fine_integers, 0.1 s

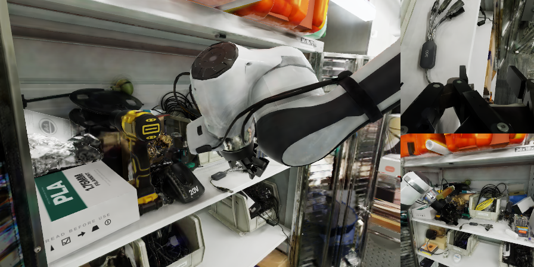R 595 109 76, 45 -54 -70, -88 -39 -27, 53. Camera 163 460 287, 86 -46 -21, -47 -88 1
59462,10887,7586,22139,-16132,11061,5348

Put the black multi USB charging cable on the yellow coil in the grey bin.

63486,10612,7639,23159,-13559,11538,5332
